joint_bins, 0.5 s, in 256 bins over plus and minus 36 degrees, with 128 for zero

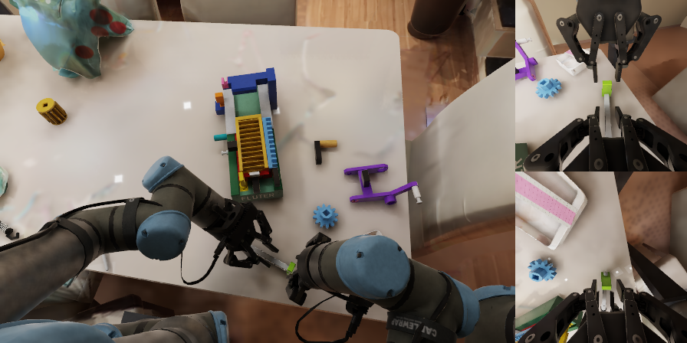R joints -11 -79 -152 -20 86 -173, 216 8 61, 11 29 -95, -94 33 0, 42. L joints -74 -85 -149 -64 56 135, 241 73 32, -26 -66 -71, -93 36 0, 34. Camera 84 12 758, 45 15 -88, 16 -98 -8

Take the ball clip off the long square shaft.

128 123 127 134 128 128 122 125 125 126 134 127 125 99
